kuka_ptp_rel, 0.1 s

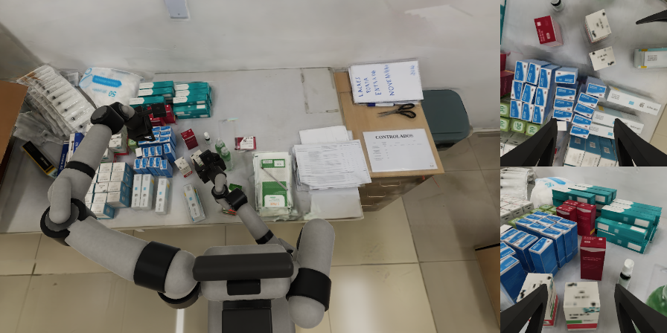R joints 18 2 -46 -121 -15 34 2, 441 169 168, 79 57 -24, 59 -81 0, 56. L joints -80 63 -69 -84 22 23 -74, 475 326 298, 8 -25 -97, -95 -30 0, 47. Camera -41 -17 1161, 40 0 -91, -2 -100 -1

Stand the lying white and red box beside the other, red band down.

R: GRIP(56.8)
L: GRIP(48.6)
